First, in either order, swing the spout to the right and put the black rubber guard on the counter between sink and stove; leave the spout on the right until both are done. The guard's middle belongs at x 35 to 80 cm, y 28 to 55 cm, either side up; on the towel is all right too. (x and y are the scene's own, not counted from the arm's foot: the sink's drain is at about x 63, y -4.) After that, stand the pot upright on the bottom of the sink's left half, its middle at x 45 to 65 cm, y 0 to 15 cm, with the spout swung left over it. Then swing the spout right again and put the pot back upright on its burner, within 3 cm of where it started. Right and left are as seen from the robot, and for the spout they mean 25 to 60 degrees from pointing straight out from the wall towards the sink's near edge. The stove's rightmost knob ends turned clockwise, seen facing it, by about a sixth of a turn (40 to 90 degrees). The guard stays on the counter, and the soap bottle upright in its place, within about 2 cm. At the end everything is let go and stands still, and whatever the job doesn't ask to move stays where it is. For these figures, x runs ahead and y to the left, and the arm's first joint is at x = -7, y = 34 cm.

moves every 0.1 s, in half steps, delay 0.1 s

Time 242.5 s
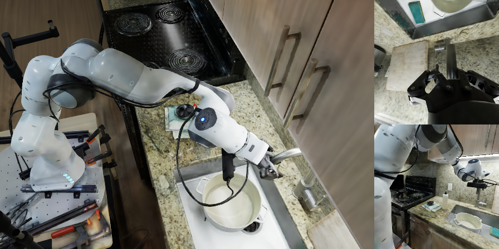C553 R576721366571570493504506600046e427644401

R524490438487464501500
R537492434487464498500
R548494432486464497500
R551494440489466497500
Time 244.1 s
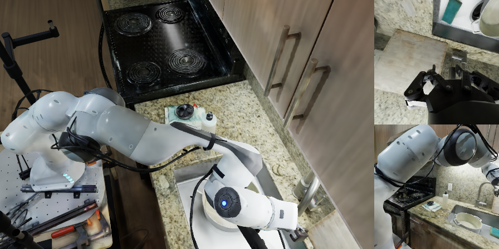C553 R584730327569572509463524590065e437665374

R437530527504500510500
R438538531507504516500
R437546535508508523500
R438554539508512526500
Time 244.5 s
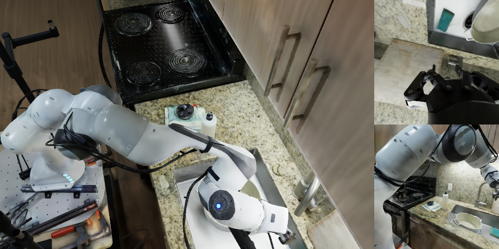C553 R578739327564576509464519591065e435662374

R438564545509512530500
R438568548510514534500
R439562544509512533500
R440562541510514534491
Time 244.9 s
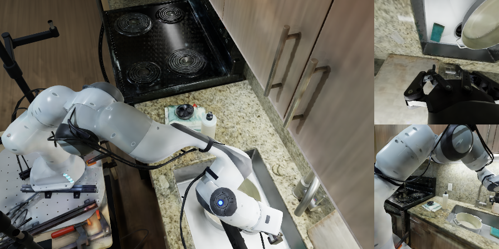C553 R572749330556583508469512594065e436662377

R440564541510514534491
R444562537509514533493
R447568537509514533500
R448574535510514534500
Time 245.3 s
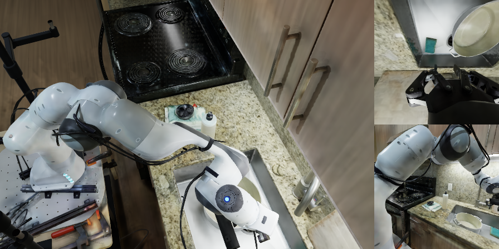C553 R563761335540591509476501597055e438662380

R452570534511512531500
R455570531511512531500
R460568530511512531500
R463564527509512530500
